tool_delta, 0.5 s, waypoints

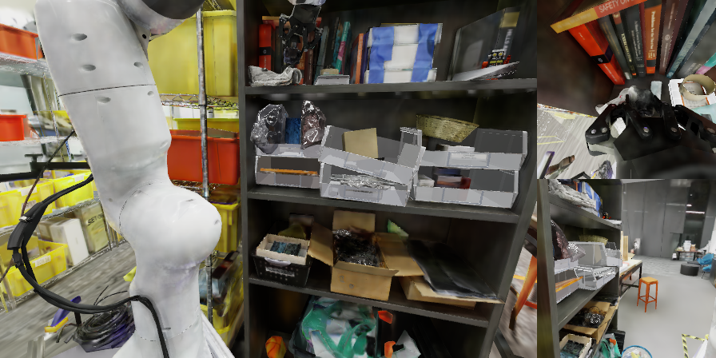R 82 -207 871, -19 65 74, 95 32 -4, 54. Camera 289, 0 27 96, 100 -1 0

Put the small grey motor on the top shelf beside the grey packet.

R543490530498503499462
